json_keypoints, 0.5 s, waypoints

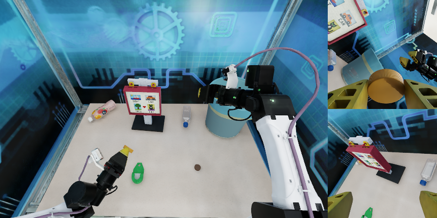R 412 -212 420, 68 59 -43, 41 -80 -43, 73. L 247 89 279, 82 -50 27, -43 -23 87, 38. Camera -42 -63 807, 69 3 -72, 2 -100 -1
{"right": {"points": [330.1, -282.6, 471.8, 392.9, -174.9, 440.1, 431.4, -249.3, 399.9]}, "left": {"points": [148.7, 149.3, 246.4, 234.6, 82.3, 304.7, 259.8, 95.8, 253.9]}}

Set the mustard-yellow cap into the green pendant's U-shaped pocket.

{"right": {"points": [290.7, -227.2, 471.7, 335.0, -111.6, 440.5, 363.0, -170.8, 382.8]}, "left": {"points": [154.9, 154.3, 271.1, 226.3, 73.3, 324.4, 239.7, 78.5, 310.6]}}
